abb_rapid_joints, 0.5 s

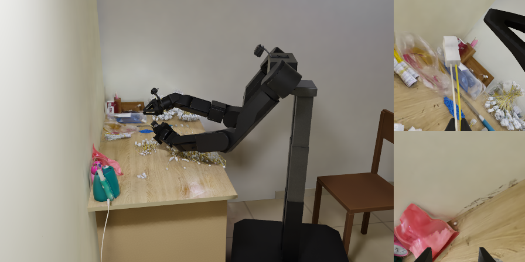R joints -36 0 4 -70 -45 -2 41, 662 -92 204, 83 49 -26, 22 -72 -66, 32. L joints 38 7 -25 37 48 -29 4, 620 -87 117, 75 -66 11, -55 -52 65, 3. Camera 123 1777 798, 13 -93 -34, -99 -14 0
T_ROB_R: MoveAbsJ [-36.5,-0.3,4.0,-69.9,-44.6,-1.6,40.5], vmax, fine, tool0;
T_ROB_R: g_MoveTo 32.4;
T_ROB_L: MoveAbsJ [37.6,7.3,-24.9,37.0,47.9,-29.2,4.3], vmax, fine, tool0;
T_ROB_L: g_MoveTo 3.2;

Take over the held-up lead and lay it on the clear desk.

T_ROB_R: MoveAbsJ [-30.3,5.6,3.7,-80.9,-43.6,-2.4,47.7], vmax, fine, tool0;
T_ROB_R: g_MoveTo 33.7;
T_ROB_L: MoveAbsJ [29.2,-2.6,-25.3,59.6,51.0,-18.6,-10.7], vmax, fine, tool0;
T_ROB_L: g_MoveTo 0.0;
